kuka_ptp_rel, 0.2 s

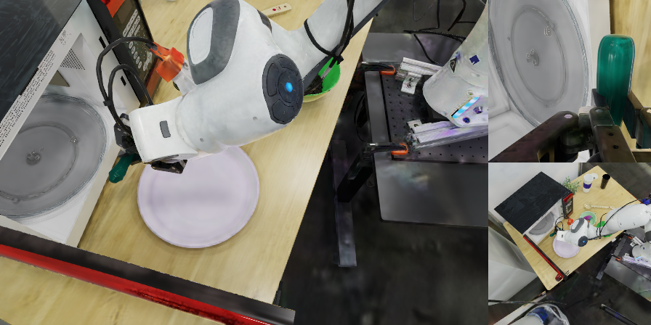R joints 38 29 -15 -107 -81 163 23, 685 290 131, 71 -10 -69, -66 21 -72, 19. Camera 464 547 637, 4 -45 -89, -100 -8 0

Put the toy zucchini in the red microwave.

PTP_REL {A1 -0.50, A2 3.75, A3 -0.86, A4 5.12, A5 -0.57, A6 -0.90, A7 3.21}
GRIP(0.0)
